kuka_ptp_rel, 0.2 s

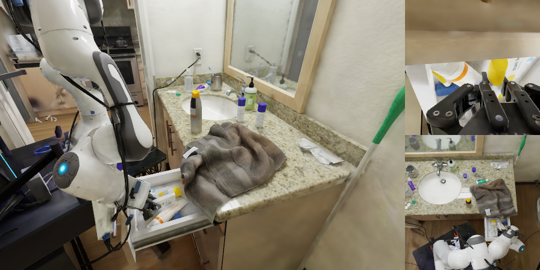R joints -107 36 2 -118 41 132 -119, 516 -39 -80, -6 54 -84, -92 29 26, 21. Camera 936 -251 461, -59 62 -52, 72 69 0

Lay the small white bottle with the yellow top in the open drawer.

PTP_REL {A1 0.00, A2 -0.02, A3 -0.01, A4 0.01, A5 -0.07, A6 -0.06, A7 0.10}
GRIP(0.0)
